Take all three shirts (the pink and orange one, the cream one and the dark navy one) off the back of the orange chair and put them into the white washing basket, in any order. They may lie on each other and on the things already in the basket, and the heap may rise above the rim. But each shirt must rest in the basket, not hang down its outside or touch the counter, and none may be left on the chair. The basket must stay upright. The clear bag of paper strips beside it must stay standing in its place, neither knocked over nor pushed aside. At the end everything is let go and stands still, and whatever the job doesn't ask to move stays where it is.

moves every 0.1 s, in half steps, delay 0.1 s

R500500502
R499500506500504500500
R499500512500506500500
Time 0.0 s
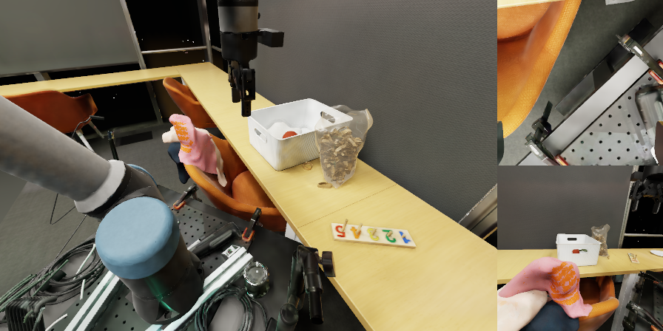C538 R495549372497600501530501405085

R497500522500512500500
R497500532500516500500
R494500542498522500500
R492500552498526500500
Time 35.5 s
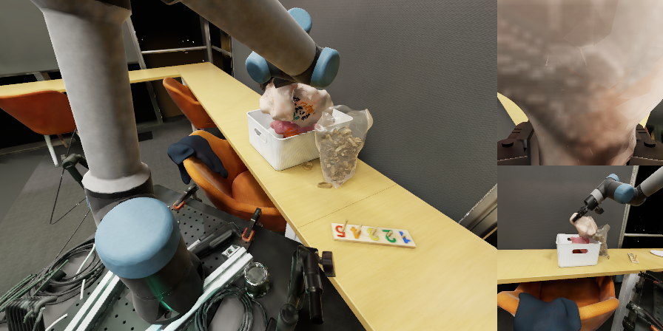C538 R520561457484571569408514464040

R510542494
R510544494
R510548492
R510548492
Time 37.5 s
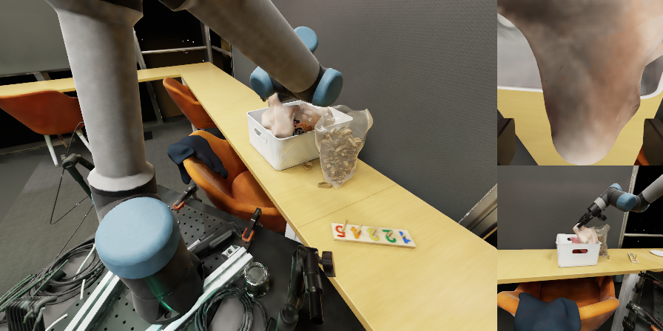C538 R523565450484571569407513464078

R472364479487510495507
R476402488491508496500
R483440494495506497500
R490468498
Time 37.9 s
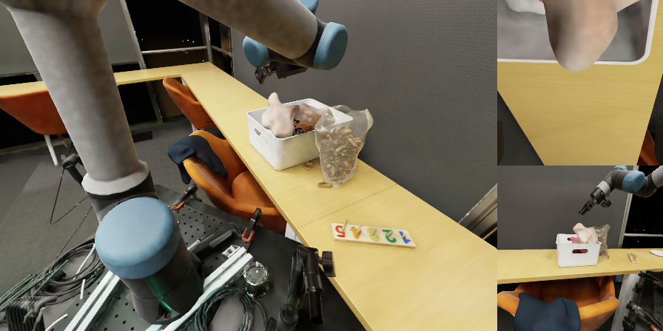C538 R521550448487574566406513467085

R494482499
R496490501
R496492501
R498496502
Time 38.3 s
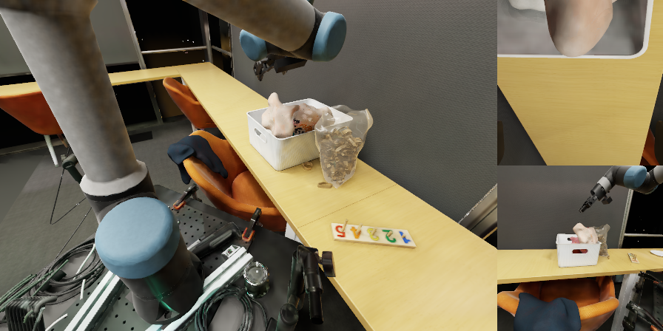C538 R520548447488575566406513468085

hold
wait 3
R496506501498500502500
R481516510493500505500
R460530522488504509500
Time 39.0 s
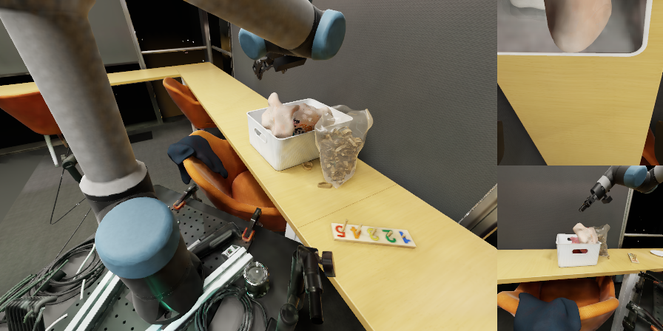C538 R520548448488575565406513468085

R432548536478506514500
R401568547469510518500
R370584556461514520500
R341600560453518518500
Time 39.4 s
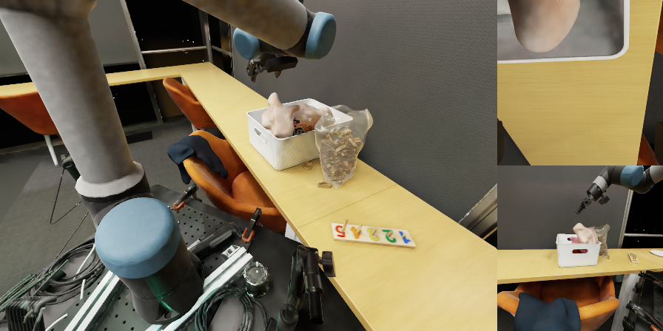C538 R513552451486579560405506470085

R314612560447522517500
R292620555444526512500
R276624547441528505500
R324598531454522502500
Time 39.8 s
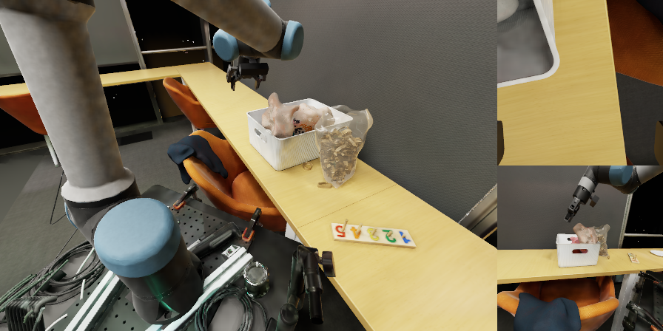C538 R489566459484590541402492479085

R316598523454522496500
R308596513455524490500
R288602505455526481500
R275604496456526476500
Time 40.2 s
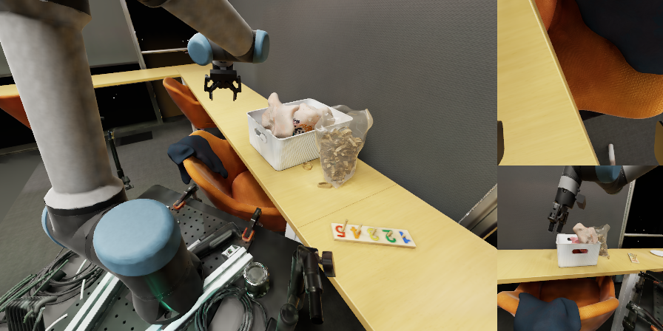C538 R469577462488596527401491489085

R274600485462526471500
R282592477469524466500
R298582470475522466500
R318572469481520465500
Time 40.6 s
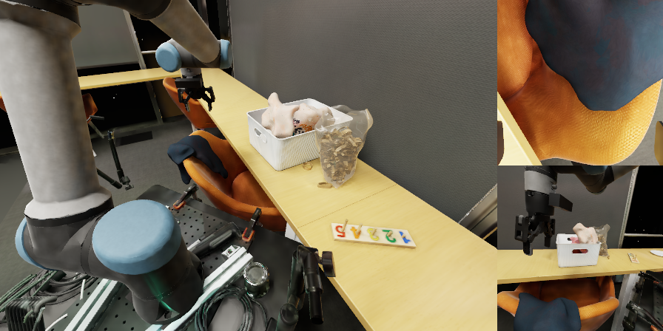C538 R442588461501599511400501500085

R343560468487516468500
R373548471492514473500
R409534477494510480500
R442524485497506487500
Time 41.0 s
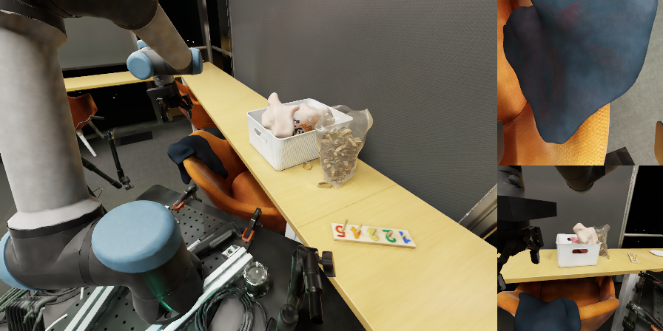C538 R422595458515599504401515507085

R467514490497504493500
R485510494
R493506496
R498506498
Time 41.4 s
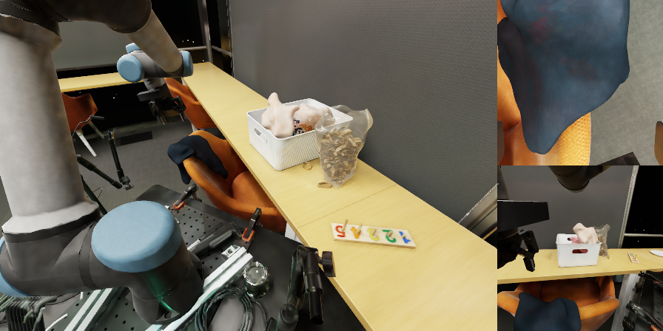C538 R417597456519598503402518509085

R500506498
R500504500
hold
hold
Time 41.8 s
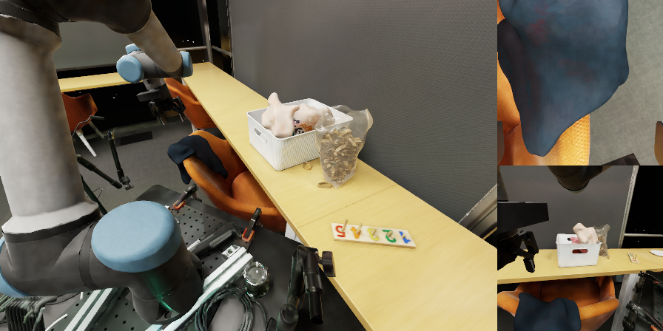C538 R417598456519598502402519509085

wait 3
R502512500500500498500
R504524501
R507534504499500496500
R507542504
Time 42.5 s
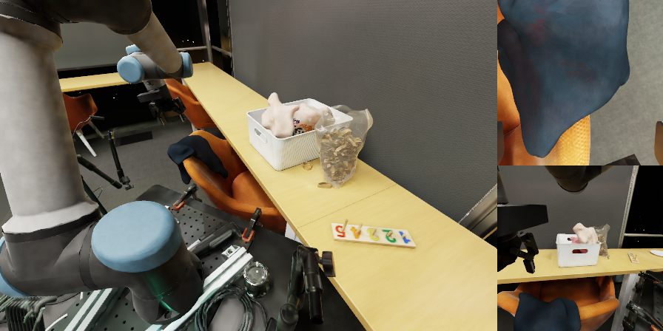C538 R417599456520598502402519509085

R509548504497500495500
R508544502
R510546502
R510546502
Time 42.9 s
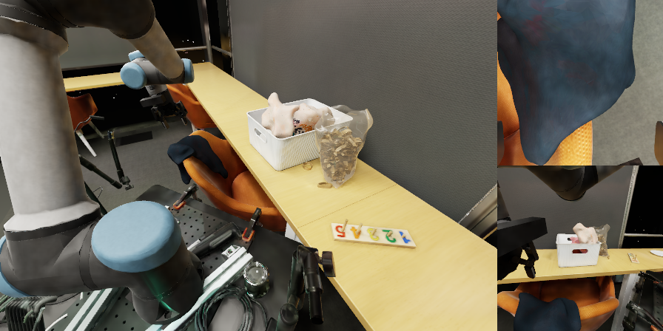C538 R418604457521598501403521509085

R512548501
R512550501
R514550501
R516552502
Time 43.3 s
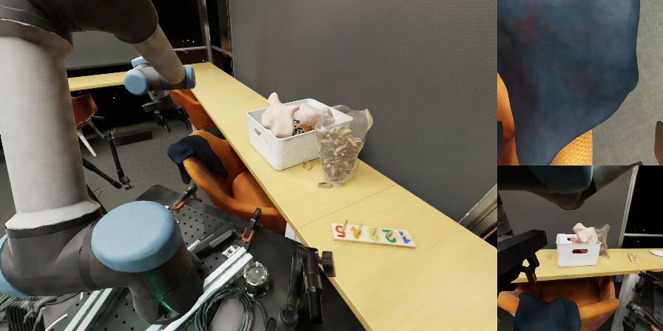C538 R419610457522598501403521509085

R514546501
R514546501
R515546499
R515548499
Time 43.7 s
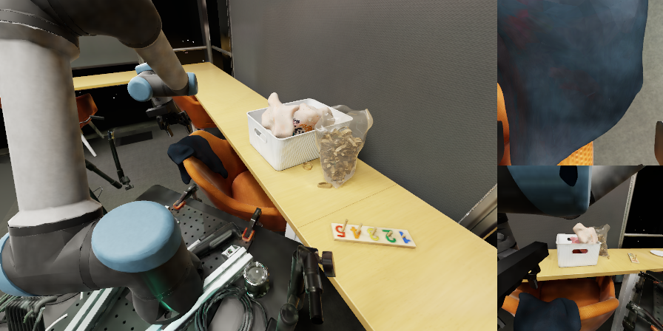C538 R420615458522598501403521509085

R516550500
R516550500
R516552500
R516552500
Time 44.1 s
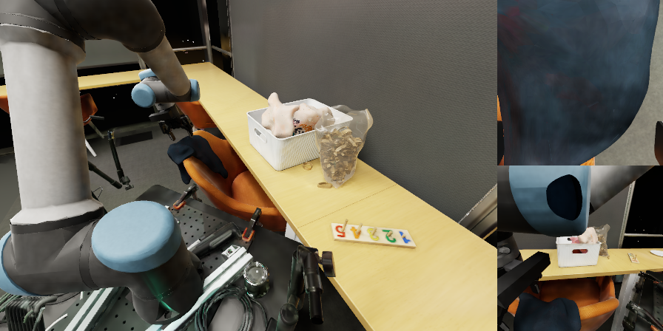C538 R421621458522598501403521509085

R515550499
R515542499
R513536499
R511526498
